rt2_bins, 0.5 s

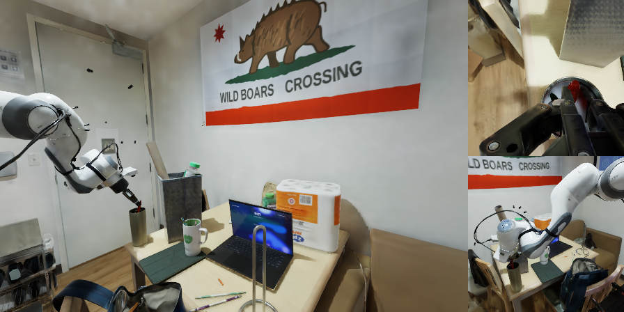R 594 409 224, 55 -8 -83, -13 -99 1, 13. Camera 211 -619 582, 75 66 -12, 66 -75 -2

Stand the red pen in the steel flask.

0 125 128 105 127 128 127 254
